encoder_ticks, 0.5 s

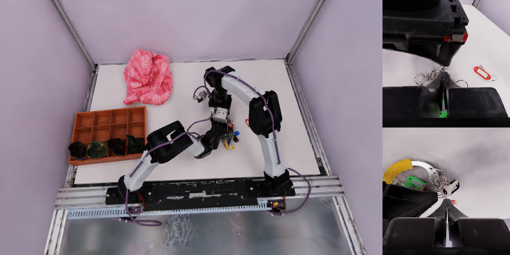R joints 28 130 112 -76 3 -42, 366 -150 60, -4 -8 -100, 94 -34 -1, 3. L joints -62 131 63 61 -36 -16, 339 -143 53, 89 -44 -9, -41 -89 22, 2. Camera -177 47 947, 47 -2 -89, -5 -100 0
2363,3525,3319,1179,2083,1565,3,1341,3540,2768,2746,1639,1862,2

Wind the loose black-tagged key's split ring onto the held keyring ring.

2362,3521,3322,1165,2097,1566,0,1341,3538,2763,2758,1618,1858,0
